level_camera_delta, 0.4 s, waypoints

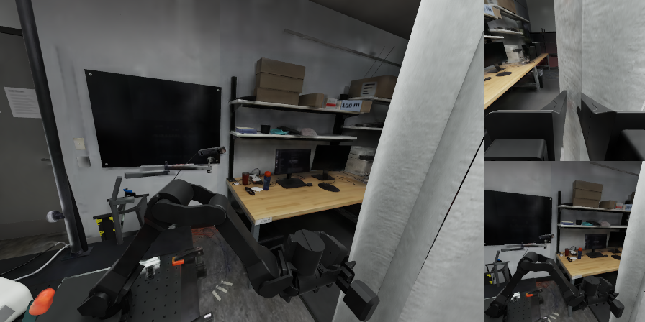R 303 342 314, 93 8 35, 35 3 -94, 9. Camera 504, 2 27 96, 100 -7 0

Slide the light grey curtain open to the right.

R510499473500505500498
